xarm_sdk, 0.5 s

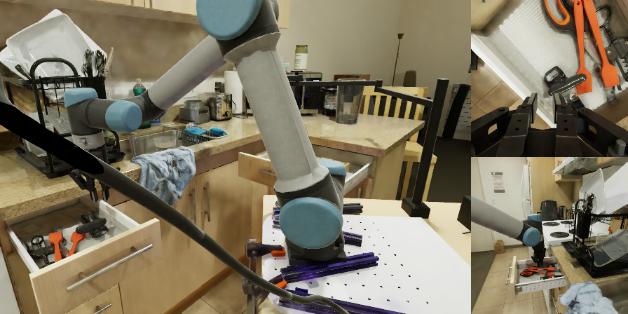R 610 -52 1, 2 -8 -100, 98 22 0, 21. Camera 150 680 370, 8 -95 -31, -100 -9 0
arm.set_servo_cartesian([609.8, -51.9, 1.0, 180.0, 5.0, 102.6])
arm.set_gripper_position(208)

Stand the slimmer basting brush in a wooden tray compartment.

arm.set_servo_cartesian([677.0, -3.6, -75.7, 180.1, 0.1, 114.8])
arm.set_gripper_position(211)
